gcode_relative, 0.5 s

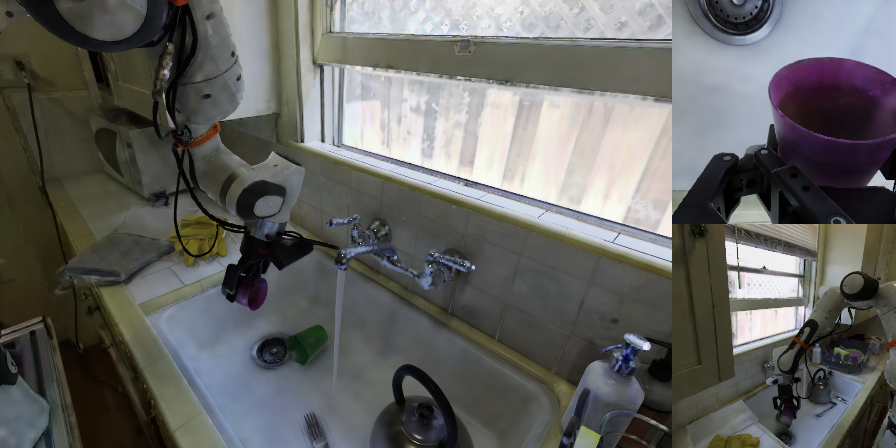R 429 115 12, -34 17 -92, -88 -40 25, 67. Camera 163 -532 547, 58 67 -47, 76 -65 1

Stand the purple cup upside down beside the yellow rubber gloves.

G91 G1 X-18.5 Y46.1 Z29.0 A18.9 B6.1 C-2.4 S27.1
